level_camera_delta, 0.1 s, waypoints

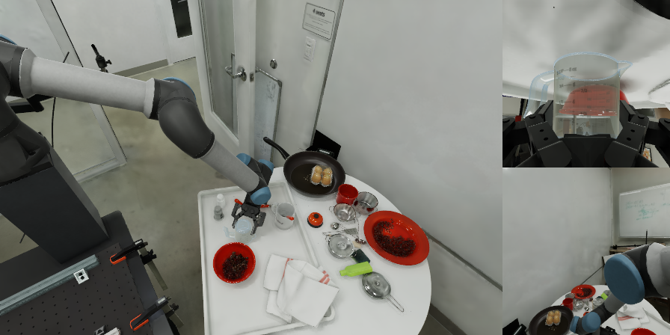R -32 954 578, -34 52 -79, 92 0 -39, 72. Camera 1019, 0 71 70, 100 0 0

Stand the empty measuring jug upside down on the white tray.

R499504500501501500460
